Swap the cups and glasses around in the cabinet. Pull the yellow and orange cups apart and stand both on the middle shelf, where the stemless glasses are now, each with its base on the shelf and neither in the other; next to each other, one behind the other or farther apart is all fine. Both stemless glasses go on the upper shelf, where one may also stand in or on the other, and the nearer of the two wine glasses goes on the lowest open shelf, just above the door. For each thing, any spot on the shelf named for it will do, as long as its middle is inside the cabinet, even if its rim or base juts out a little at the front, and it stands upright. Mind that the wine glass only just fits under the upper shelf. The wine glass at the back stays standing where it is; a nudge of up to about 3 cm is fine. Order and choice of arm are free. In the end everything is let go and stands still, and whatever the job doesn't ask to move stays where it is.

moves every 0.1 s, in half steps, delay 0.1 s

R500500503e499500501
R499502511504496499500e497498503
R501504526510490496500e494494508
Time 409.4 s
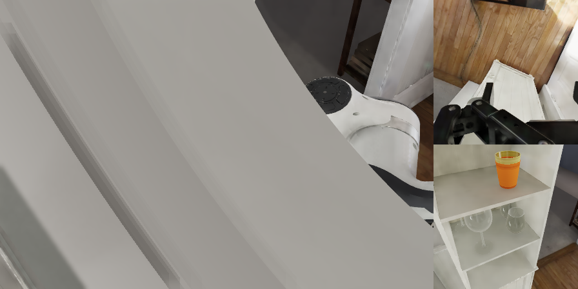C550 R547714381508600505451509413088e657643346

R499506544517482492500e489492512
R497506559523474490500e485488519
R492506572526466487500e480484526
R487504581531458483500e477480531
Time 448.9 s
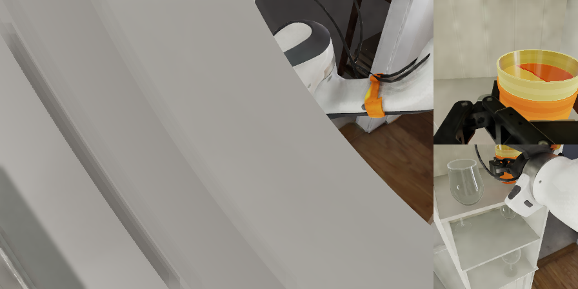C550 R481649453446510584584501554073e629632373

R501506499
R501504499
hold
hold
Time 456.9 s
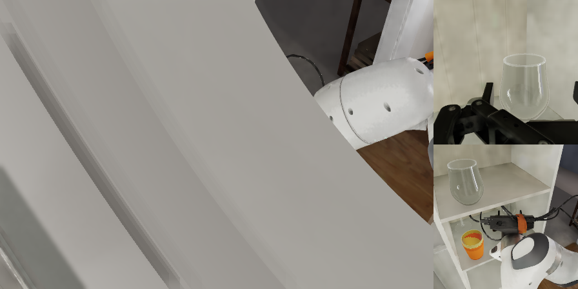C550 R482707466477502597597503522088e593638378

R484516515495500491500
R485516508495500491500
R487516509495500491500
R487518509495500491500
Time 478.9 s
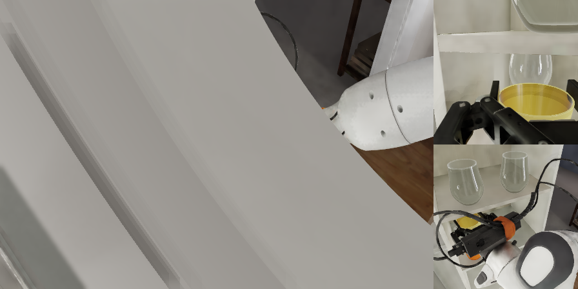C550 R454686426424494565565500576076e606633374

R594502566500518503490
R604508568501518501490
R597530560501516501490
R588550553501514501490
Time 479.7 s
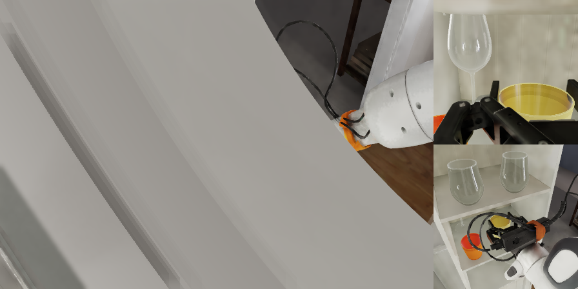C550 R476700440434496575575499566076e612632374

R489572499503496506490
R490558501504498507490
R487532498504498507490
R488512495504496507490
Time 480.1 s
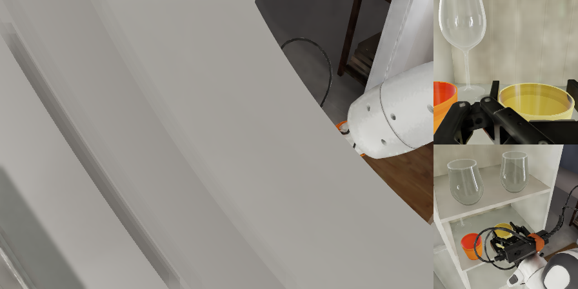C550 R477710442435495576576499565076e607633375

R486506491501494504490
R486506491500494506490
R486506491500494506490
R486506491501494504490
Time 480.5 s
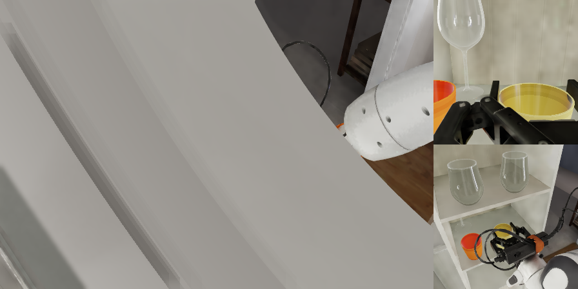C550 R477710442435494576576499565076e605634375

R488506492501494504490
R490506495
R493506495
R496506498
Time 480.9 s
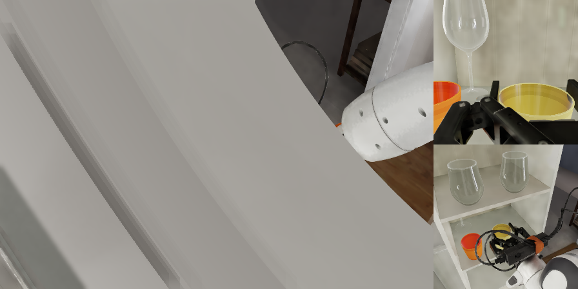C550 R476710441434493575575500566076e605634375

R496506498
R497506500
R497506500
R497506500
R499506499
R499506499
R499506499
R500506500
R500506500
R500506500
R500506500499500499514
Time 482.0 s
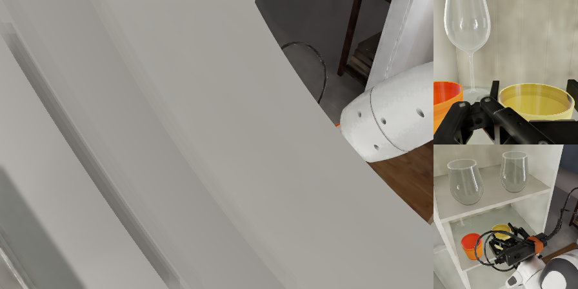C550 R475710441434492574575500567076e604634375

R500506500499500499512
R500506500499500499512
R501500501499502499507
R503484503
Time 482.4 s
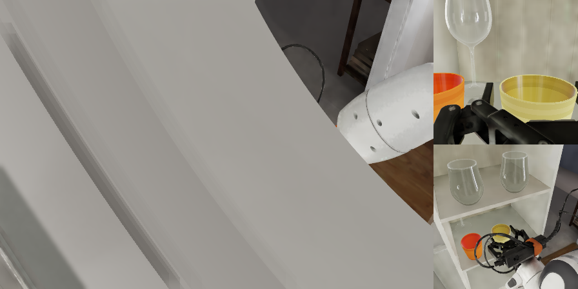C550 R475714440433494574574500567088e603634375

R504472504
R504472504
R507478505
R508486503
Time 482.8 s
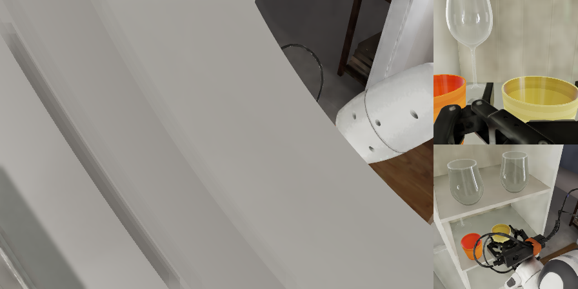C550 R474712440433493574574501567088e603634375

R508494503
R507500502
R522496488
R537490475
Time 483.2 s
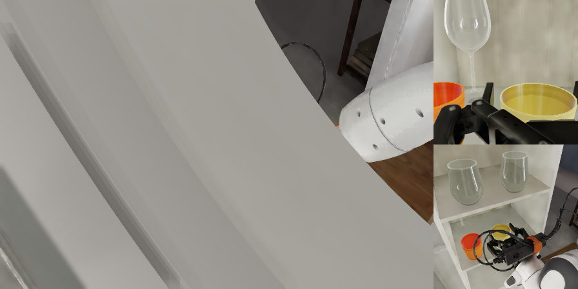C550 R475710441434493575575501566088e605634375

R560482454
R580478436501502499500
R592476420
R598476412
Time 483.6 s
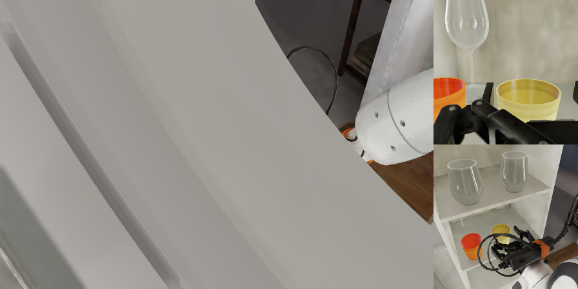C550 R483709434435496576576501565088e613632373

R581476414
R561478421506498503500
R538482450507498505500
R523486474507498505500
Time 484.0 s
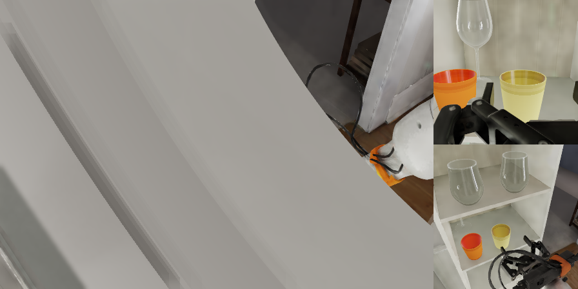C550 R491707422434496575575501567088e624632371

R515490492506500503500
R509492498
R504492499
R504492499
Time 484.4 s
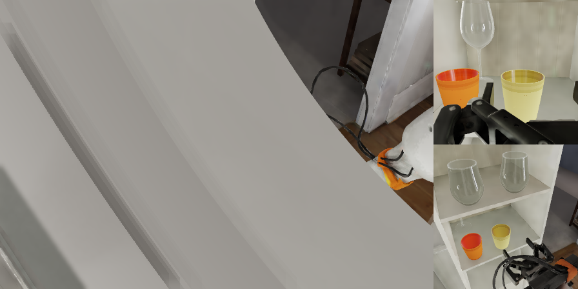C550 R493706421433495574575500567088e627632370

R503494497
R502496496
R500498497
hold
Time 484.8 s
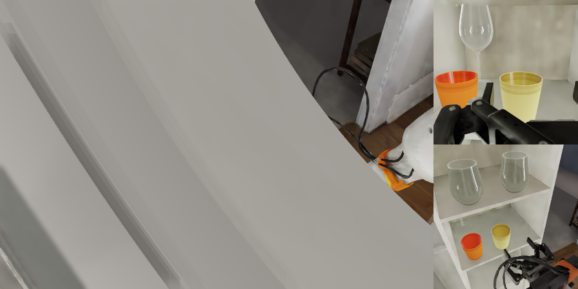C550 R493706421434494575575500566088e627632370

hold
hold
hold
hold
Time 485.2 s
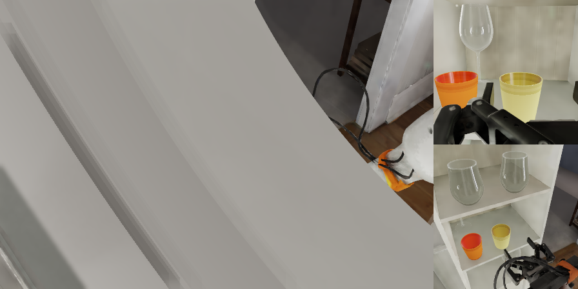C550 R493706421434493575575500566088e627632370

hold
hold
hold
hold
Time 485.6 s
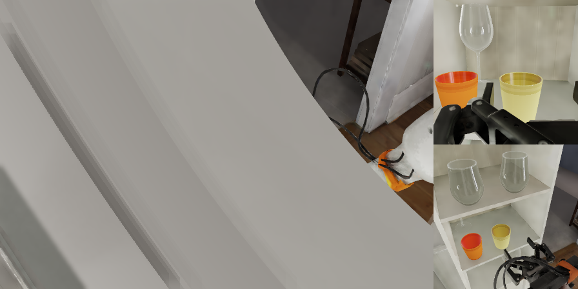C550 R493706421434493575575500566088e627632370

hold
hold
hold
hold
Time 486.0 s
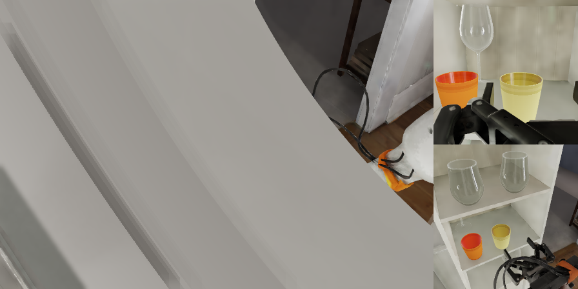C550 R493706421434493575575500566088e627632370

done
